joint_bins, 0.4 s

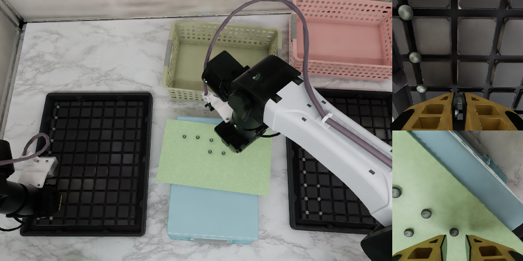R joints 38 120 107 -78 0 -1, 318 -60 109, -2 0 -100, 61 -79 -1, 18. L joints 22 81 43 -53 -1 23, 193 380 38, -1 -1 -100, -3 -100 1, 7. Camera 145 32 694, 32 0 -95, -3 -100 -1

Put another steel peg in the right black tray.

128 128 128 128 128 128 49 128 128 128 128 127 128 6
